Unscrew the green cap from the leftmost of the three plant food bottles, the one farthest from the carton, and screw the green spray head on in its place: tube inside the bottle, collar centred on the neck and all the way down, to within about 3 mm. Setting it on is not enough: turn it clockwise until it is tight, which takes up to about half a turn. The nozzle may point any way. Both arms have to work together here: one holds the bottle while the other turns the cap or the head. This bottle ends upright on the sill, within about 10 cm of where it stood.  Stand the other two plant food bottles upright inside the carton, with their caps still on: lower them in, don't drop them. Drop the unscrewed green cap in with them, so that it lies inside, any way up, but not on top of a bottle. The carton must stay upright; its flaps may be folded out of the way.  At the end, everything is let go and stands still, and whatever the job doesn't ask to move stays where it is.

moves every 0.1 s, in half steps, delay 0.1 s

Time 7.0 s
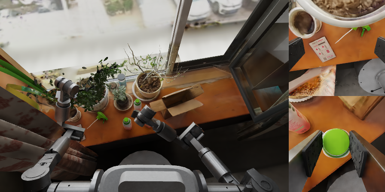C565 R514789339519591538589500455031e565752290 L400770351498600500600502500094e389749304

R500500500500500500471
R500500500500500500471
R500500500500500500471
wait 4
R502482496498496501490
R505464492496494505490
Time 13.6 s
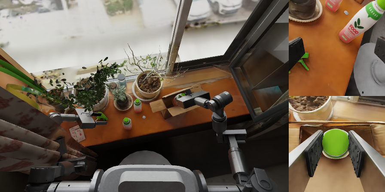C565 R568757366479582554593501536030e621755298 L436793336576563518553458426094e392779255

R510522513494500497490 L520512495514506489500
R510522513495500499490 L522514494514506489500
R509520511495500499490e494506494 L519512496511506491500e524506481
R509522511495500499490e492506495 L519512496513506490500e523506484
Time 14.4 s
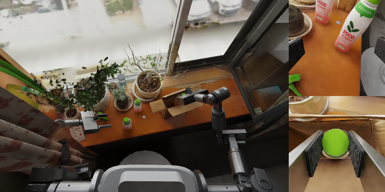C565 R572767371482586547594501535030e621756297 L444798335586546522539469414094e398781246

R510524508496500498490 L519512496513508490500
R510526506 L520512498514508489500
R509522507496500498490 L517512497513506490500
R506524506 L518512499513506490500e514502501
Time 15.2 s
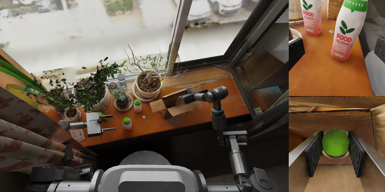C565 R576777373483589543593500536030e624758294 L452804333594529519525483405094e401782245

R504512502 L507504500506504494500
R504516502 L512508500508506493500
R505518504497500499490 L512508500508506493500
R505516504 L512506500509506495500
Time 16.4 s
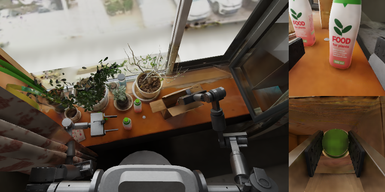C565 R577785374484590541593501536030e625760292 L457808333598516514515494401094e400781249

R500506500 L504502500503502498500
R500506500 L504502500
R500506500 L503502501503502498500
R500504500 L503502501
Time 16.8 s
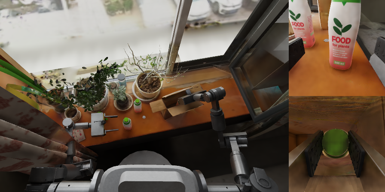C565 R577786375484590540594501535030e625760291 L458808333598514513513496401094e400781250

R501504502 L503502501502502499500
R499504503 L504502500503502498500
R500506500
R500506500 L502502499501502497500
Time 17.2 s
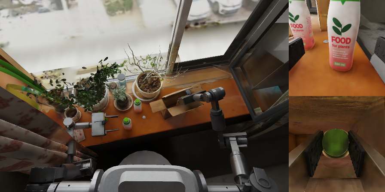C565 R577787375484590540594501535030e625761291 L458809333598513512512498401094e400781251

R500504500 L503502498
R500504500 L503502501503502498500
R500504500 L503502501
R500504500 L503502501502502499500
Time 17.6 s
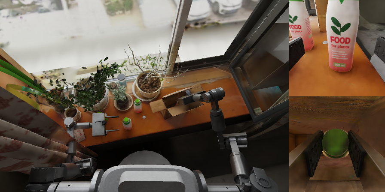C565 R577788375484590540594501535030e625761291 L459809333599511511511499401094e400780253

R500504500499500498490 L504502500
hold
hold
hold
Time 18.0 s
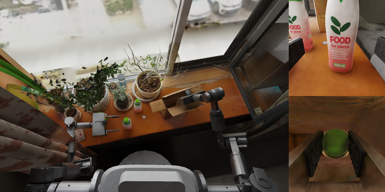C565 R577789375485590540594500535030e625761291 L460809333599511510510499401094e400780253

hold
R500502500500500500523
R500500500500500500523
R500500500500500500515
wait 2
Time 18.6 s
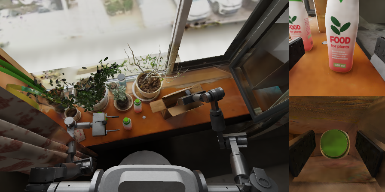C565 R578789375485590540594500535052e625760291 L460809333599511510510499401094e400780253

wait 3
R503480494
R505460488501498502500
R504432484
R507416477503498501500
R501406478
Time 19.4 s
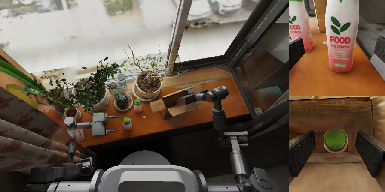C565 R578778372484590541593500536052e625758294 L460809333599511510510499401094e400780253

R495404480
R464418503500506500500
R434430523500510500500
R422434530500508500500
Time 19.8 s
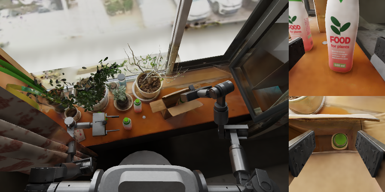C565 R572758372485590542595501533052e618747305 L460809333599511510510499401094e400780253

R421434528500508500500e408446545
R454460516e439470522
R485490502
hold
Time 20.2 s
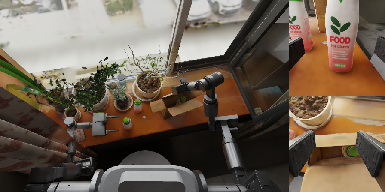C565 R561749375487590542596500530052e605740312 L460809333599511510510499401094e400780253

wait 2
R483506503498500501500e488500500
R439526511495504503500e458500499
R381550515493510504500e420502494
R334570510493512504500e389500485
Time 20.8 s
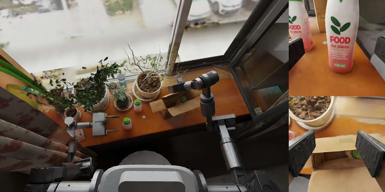C565 R553753377487591540597503526052e599740311 L460809333599511510510499401094e400780253

R310582496494512501500e372498476
R302588483496512498500e363492465
R317584469500510496500e372488457
R339570463504506495500e387488455
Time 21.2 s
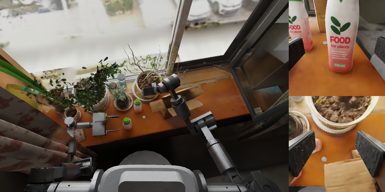C565 R509774375491592538599503515052e572739305 L460809333599511510510499401094e400780253

R379550465507504496500e414488460
R425528475505502497500e447492473
R471510490e479496489
R494500497
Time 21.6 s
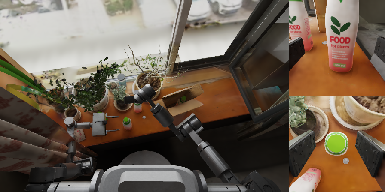C565 R492781370494591541599500513052e558738299 L460809333599511510510499401094e400780253

hold
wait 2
R500506500 L511500498502500499500
R503512501 L523500496
R503508501 L517500497
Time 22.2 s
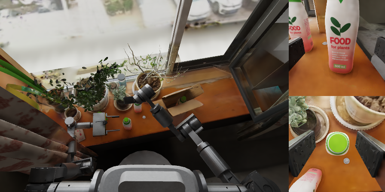C565 R492781370494591541599500513052e558738299 L461809333599511510510500401094e401780253

R500508500 L518500499
R500512500 L525502499
R502512499 L527502498
R502512499500502500500 L524502497
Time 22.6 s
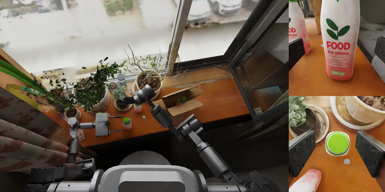C565 R492783370494591541599501513052e558739298 L466810333599511510510501401094e404781252

R500510500 L521502499
R500508500 L519502500
R500508500 L517502501
R502508499 L515502503
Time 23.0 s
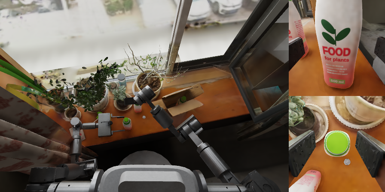C565 R492785370494591542599501512052e558740297 L470810333599511510510501401094e407781252

R502506499500502500500 L513502502
R500506500 L513500502
R500504500 L510500501
R500504500 L510500501
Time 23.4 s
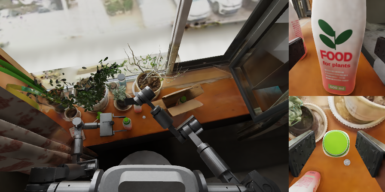C565 R493787370495591542599501511052e558740297 L473810333599511510510501401094e408781252

R500504500 L510502501e490500499
R500504500 L509502499e488500500
R500504500 L506502499
R500504500 L507500500
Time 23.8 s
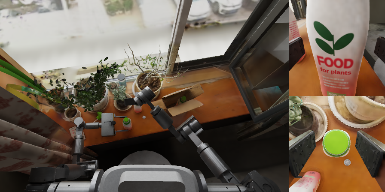C565 R493787370495591542599501511052e558741297 L475810333599510510510501400094e408781252

R500504500 L505500501
L505500501
R500502500 L505500501
R502502499 L505500501
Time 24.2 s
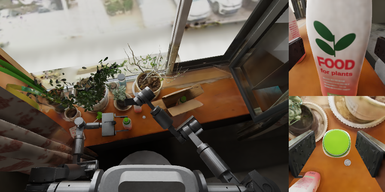C565 R493788370495591542599501511052e558741297 L476811333599511510510501401094e408781251

R502502499 L504502500e489500502
R500504500 L504502500e488500500
L504502500
R500502500500502500500 L504500500
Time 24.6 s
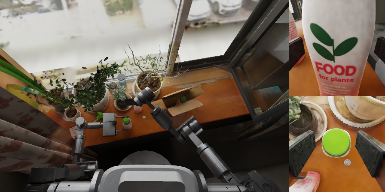C565 R493788370495591542599501511052e559741297 L477810333599510510510501400094e408781251

L504500500
R500502500 L505500501
L505500501
R500502500 L504500500
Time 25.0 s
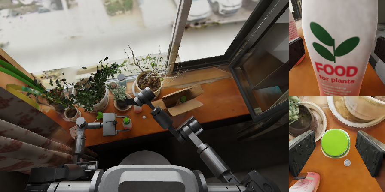C565 R493789370495591542600501510052e559741297 L478811333599511510510501401094e408781251

Le488500500
Le488500503
Re507498508
Re507498508
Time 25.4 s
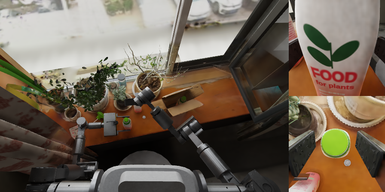C565 R493790369496591542600500510052e559741297 L479811333599510510510501400094e407781251

hold
hold
hold
hold
R500502500500500500460
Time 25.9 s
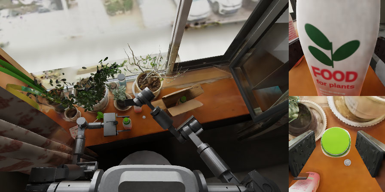C565 R493790369496591542599500510052e559741297 L479811333599510510510501400094e407781251

R500502500500500500460
R500500500500500500467
R500500500500500500471
R500500500500500500471
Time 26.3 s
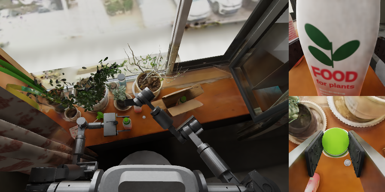C565 R493790370496591542599500510030e560741297 L479811333599510510510501400094e407781251

R500500500500500500471
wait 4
R505482497500500504490
R510466494500498507490
R521456485498496520490
R530452476498494532490
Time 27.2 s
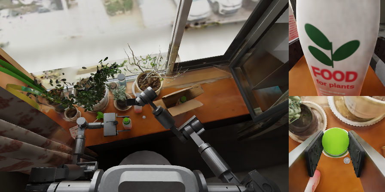C565 R495783368488590541599508512030e565745297 L479811333599510510510501400094e407781251

R540454474498492536490
R540456474498492536490
R545452474497494534490
R549450473497492534490e578538486
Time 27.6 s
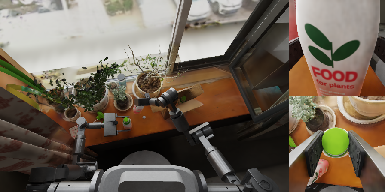C565 R503775363466586538594530516030e578754295 L479811333599510510510501400094e407781251

R553444471498492536490e580536485
R562440475500492535490
R567434476501492534490
R573432478502492531490
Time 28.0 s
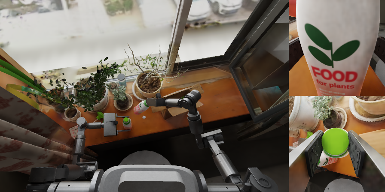C565 R516760356440572534580556523030e595761291 L479811333599510510510501400094e407781251

R576426479504492523490
R579428484505492516490
R579426488508492502490
R578430491511496491490
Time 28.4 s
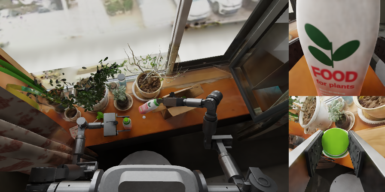C565 R530747352430564532571564529030e605761292 L479811333599510510510501400094e407781251

R574434496514498480490
R565442496515496470490
R555452498513498467490
R547458498512498465490
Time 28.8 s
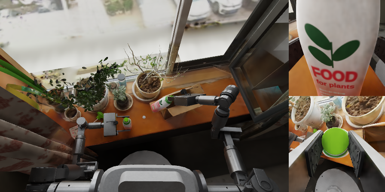C565 R547733351443573537582545537030e612749304 L479811333599510510510501400094e407781251

R526474501508500482490
R505492501e491494505
Re487502498
hold
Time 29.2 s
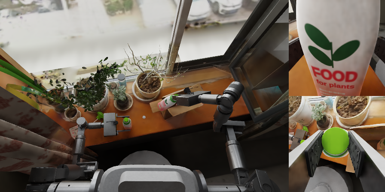C565 R550730351449576540585537538030e613742310 L479811333599510510510501400094e407781251

hold
hold
hold
R511500498508502493490 L500500500502500499460
R521502497515502486490 L500500500502500499460
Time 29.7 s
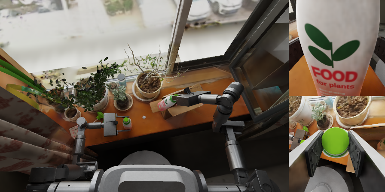C565 R550730350450576541585534539030e613742310 L479811333599510510510501400075e407781251

R527504498520504483490 L500502500500500500460
R530506499521506481490 L500500500500502500460
R524506497518504483490e500502500 L500500500500500500460
R520508502516506476490e491496505 L500502500500500500460
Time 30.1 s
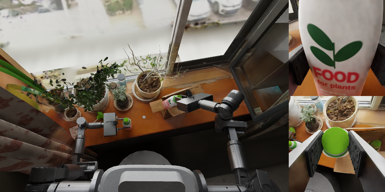C565 R556731350462575554590517540030e616742310 L479811333599510510510500400058e407781251

R520514507515510470490 L500502500500500500460
R509518511510506482490
R500522512506502494490
R497526511 Le488500500
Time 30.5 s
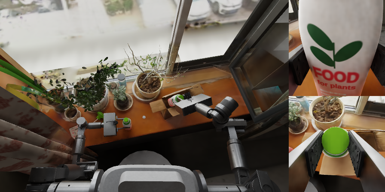C565 R558734351474575561593502537030e615741311 L479811333599510510510500400057e407781251

R498526513502502496490e488528479 Le487500501
R499522510e482528481
R497524506
R495526508
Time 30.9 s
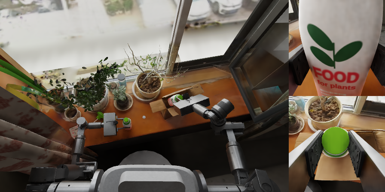C565 R558739354476574562593500536030e615747307 L479811333599510510510500400057e406781251

R498526508
R498526508499500498490
R498528508e490526478
R498528508496500498490e485524479
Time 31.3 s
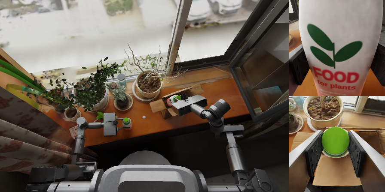C565 R557745356476575562593500536030e616751303 L479811333599510510510500400057e405781251

R495528508495500499490
R494526510495500499490
R497526511
R497524511496498498490
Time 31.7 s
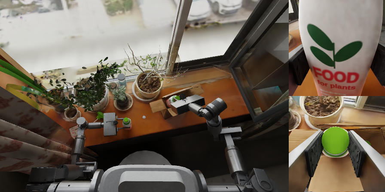C565 R556751358477577559593500536030e614754300 L479811333599510510510500400057e405781251

R496526509494498497490
R496526509492500498490e484508493
R496526509494500497490e482508492
R494526510494500497490
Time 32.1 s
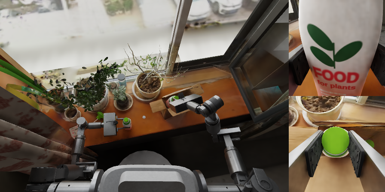C565 R556757360478581555593500536030e613755299 L479811333599510510510500400057e405781251

R494526510491500496490
R496526509494500497490 L500496500
R498526508494500497490 L500496500
R497526506494500497490 L500496500501500502490
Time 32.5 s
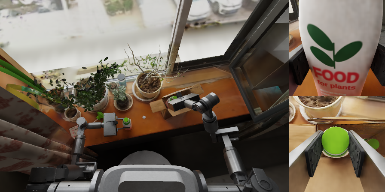C565 R555762362480584551593500536030e612756299 L479811333599510510510501400057e405781251

R497526506494500497490 L502494499
R497526506494500497490 L502494499
R498526504e488510488 L502494499502500503490e491500496
R498528504496498498490e489514486 L502492499505500504490e491502493
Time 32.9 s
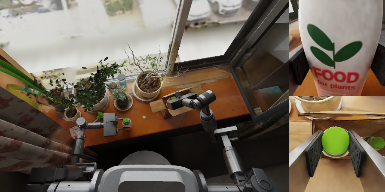C565 R554768364482586548593499536030e611757298 L479810333599513510510503401057e405782250

R499530503495500499490 L502492499502500503490
R499528503495500499490 L503492498503500505490
R498528501 L503492498505500504490
R498528501497500499490 L503494498502500503490
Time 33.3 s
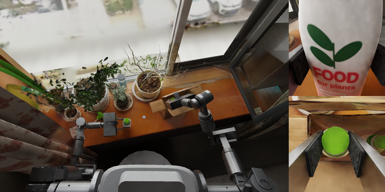C565 R554774364483588545593500536030e610759296 L479809333598516511510507401057e404782248

R499528503 L504494500502500503490
R499524503496500498490 L504494500502500503490
R500522500 L503494498502500503490
R500520500 L503494498502500503490
